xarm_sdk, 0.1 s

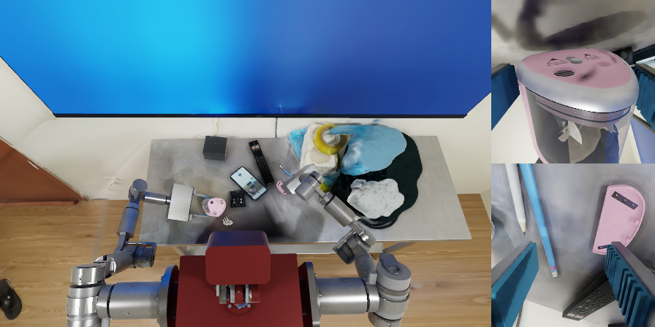R 492 -228 53, 36 15 -92, -60 79 -10, 48. L 383 135 36, -2 -89 -45, 96 -14 24, 73. Camera -36 -6 1311, 44 -2 -90, -2 -100 1
right.set_servo_cartesian([492.3, -227.7, 52.9, -173.5, 22.0, -140.3])
right.set_gripper_position(549)
left.set_servo_cartesian([382.7, 135.4, 35.7, 152.2, 59.1, 57.1])
left.set_gripper_position(843)

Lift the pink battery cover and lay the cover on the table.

right.set_servo_cartesian([482.0, -218.6, 45.2, -177.4, 13.6, -144.5])
right.set_gripper_position(553)
left.set_servo_cartesian([381.2, 137.2, 33.7, 153.7, 58.5, 58.1])
left.set_gripper_position(375)
